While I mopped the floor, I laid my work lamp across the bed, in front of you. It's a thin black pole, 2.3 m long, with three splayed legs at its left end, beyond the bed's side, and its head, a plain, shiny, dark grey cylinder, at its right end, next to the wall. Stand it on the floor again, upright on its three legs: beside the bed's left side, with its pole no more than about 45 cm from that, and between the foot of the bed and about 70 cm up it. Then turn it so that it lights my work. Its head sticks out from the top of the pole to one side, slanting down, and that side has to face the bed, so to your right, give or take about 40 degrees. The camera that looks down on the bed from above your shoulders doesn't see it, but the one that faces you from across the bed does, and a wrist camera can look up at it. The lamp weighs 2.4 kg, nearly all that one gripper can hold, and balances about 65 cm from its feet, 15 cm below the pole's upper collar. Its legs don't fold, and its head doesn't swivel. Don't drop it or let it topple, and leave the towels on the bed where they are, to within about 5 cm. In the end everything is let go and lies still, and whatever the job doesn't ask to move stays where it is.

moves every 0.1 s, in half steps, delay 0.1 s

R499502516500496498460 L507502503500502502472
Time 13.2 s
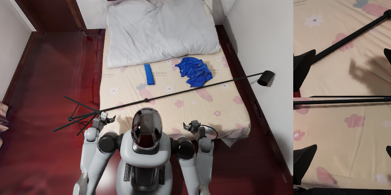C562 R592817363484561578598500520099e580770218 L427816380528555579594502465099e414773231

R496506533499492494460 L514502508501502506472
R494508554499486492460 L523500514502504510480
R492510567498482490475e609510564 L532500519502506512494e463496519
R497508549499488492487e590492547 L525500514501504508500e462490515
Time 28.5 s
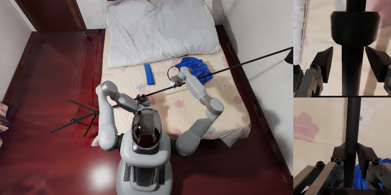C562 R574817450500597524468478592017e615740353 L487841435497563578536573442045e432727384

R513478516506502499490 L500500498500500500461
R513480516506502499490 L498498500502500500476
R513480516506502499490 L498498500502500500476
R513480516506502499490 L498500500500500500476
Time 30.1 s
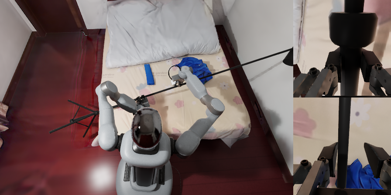C562 R576814452501596526468475592048e616739352 L486843433497564577535573441025e431727384

R496502499500500500520 L509482515
R496502499500500500511 L509484515
R500502498 L506486513
L506490509
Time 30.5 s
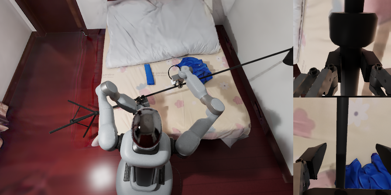C562 R576814453501596527468475592074e616739352 L486842434497564577536573441025e431727384

L505494503
L504498501
hold
hold
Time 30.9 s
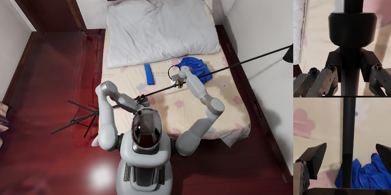C562 R575814452501596527468475592074e616738352 L487841435497563578536573442024e431727384

R501486496498500502500
R500470490
R503444483501500506500 L495498497
R502428477501500508500 L489496496502500500490
R509430472499500508500e530452474 L479492496504498499490
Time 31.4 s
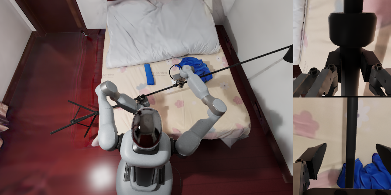C562 R576808449499597525469476592074e618736350 L487841435498562578536573442024e431727384

R506436466499500508500e529448470 L470490493506498499490
R519446458499500504500 L457488489506496499490
R518454452499498506500 L447490487504496499490
R519460448499498508500 L440486484506496497490e446500483
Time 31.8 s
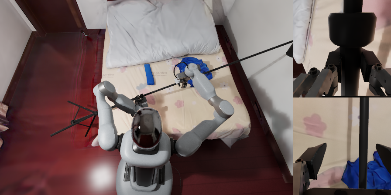C562 R578796441493597524471475592074e625729343 L483837434499558581538575446024e426726383

R522462443499500508500e538472442 L436482483508496497490e440502481
R523470439499500506500e538470438 L438480483509496496490
R527478436501498504500 L442484480508496497490
R516490456 L458492483
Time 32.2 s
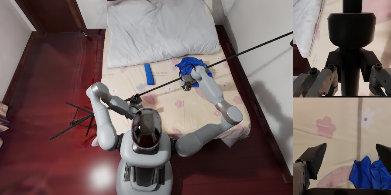C562 R583790429488597523472474593074e632725332 L473833432500553585543577452024e416725379

R516492454499500504500 L459490487504496499490
R518492444499500506500e524488441 L457484487508498497490e453506476
R523492449e522486443 L455486488506496497490e451508474
R523500447499498504500 L459488489506494497490
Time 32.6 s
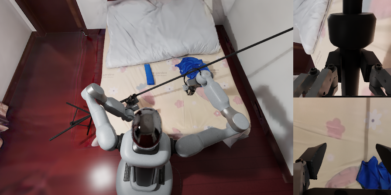C562 R588789418485596522474474593074e637724321 L466829430500549587547577457025e409725376

R521504439499498506500 L467490486506498497490
R530504440 L465490484506498497490
R523508439499498504500 L459490487505496495490e452510470
R523510437499498506500 L461484489507496493490e445512463
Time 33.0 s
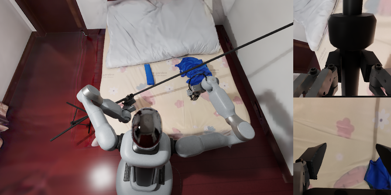C562 R593790407482596522474474593074e641725308 L460826429501544590550577461024e402725372

R522510451 L470488489505496495490
R518510456 L473486487505496495490
R517512450498498502500 L469484485505496493490
R520512454 L463478484506494491490e444512451
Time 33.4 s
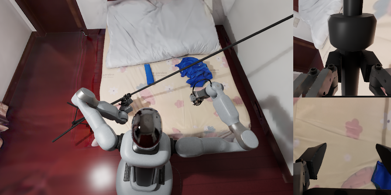C562 R597792396480596521474474593074e643726296 L455822428501539592556576467024e394727366

R514510467498500502500 L464472490508494490490e439518446
R505506483 L470474489508496490490
R501502494 L473476487508496488490
L475476484506496489490
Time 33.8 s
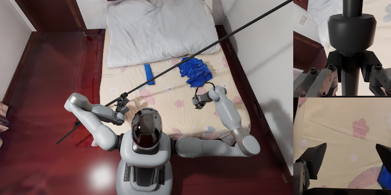C562 R600794391479595521475474593074e643727290 L448816427500533594563574474024e384728357

L475476486506496491490e455512445
L484482491503498493490e462518450
L488488492501498496490
L494488491503500495490
